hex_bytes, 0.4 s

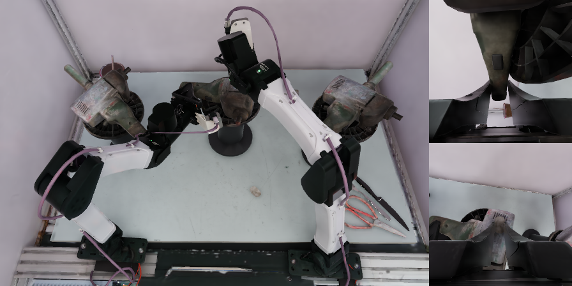R 55 658 644, 5 50 86, 99 -16 4, 24. L -98 729 632, 53 6 85, 11 98 -14, 39. Camera 967, -3 85 52, 100 4 0

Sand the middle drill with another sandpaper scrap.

7BB7D173D83386E7FBFFF800800800800800800FFF
